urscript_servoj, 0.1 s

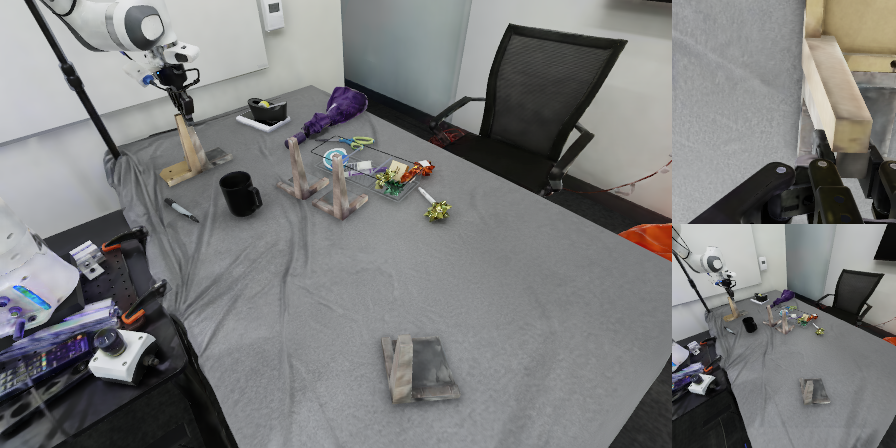R joints 16 18 21 -124 -8 142 36, 449 344 174, -1 3 -100, -8 100 3, 19. Camera 263 -713 611, 40 62 -68, 81 -59 -6
servoj([0.2808, 0.3088, 0.3650, -2.1718, -0.1431, 2.4743, 0.6323])
rq_move(200)

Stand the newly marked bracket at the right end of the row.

servoj([0.2734, 0.3132, 0.3641, -2.1351, -0.1390, 2.4417, 0.6089])
rq_move(254)
